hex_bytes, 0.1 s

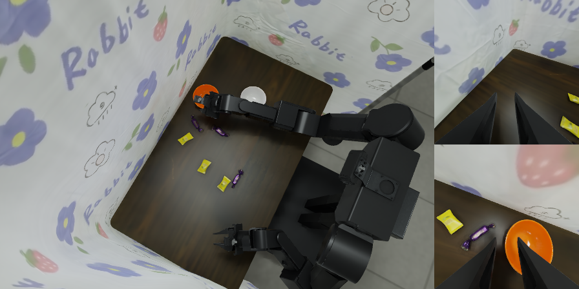R -59 1202 481, -63 73 26, 17 -19 97, 36. L 5 1126 -66, -90 44 -2, -3 -1 100, 31. Camera 1291, 1 97 25, 100 -1 0

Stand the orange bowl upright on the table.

800800800800800800A177FA805804800800800AEF
